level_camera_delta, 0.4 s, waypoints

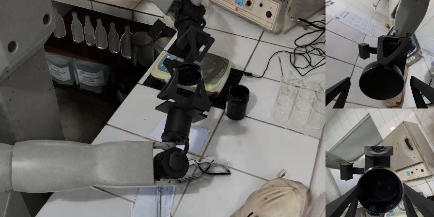R 60 600 715, 21 -43 88, 89 46 1, 62. L 58 590 737, -7 13 -99, -47 87 15, 88. Base. Head 0 59. Camera 859, 0 70 71, 100 0 0

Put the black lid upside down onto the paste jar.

R501499500501500500459 L500502496501500500459 B500500500
